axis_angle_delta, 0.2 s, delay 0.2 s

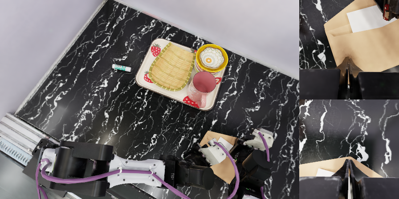R 378 -257 29, 85 8 -52, 9 -100 -1, 0. L 274 -157 25, 74 -39 -55, -45 -89 2, 0. Camera 148 1 766, 28 15 -95, 47 -88 0

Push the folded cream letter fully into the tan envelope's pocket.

right position: 2.1 -0.4 -0.8; rotation: -0.62 0.76 0.20 0.4
left position: -0.2 0.5 -0.8; rotation: 0.88 0.47 0.00 2.1
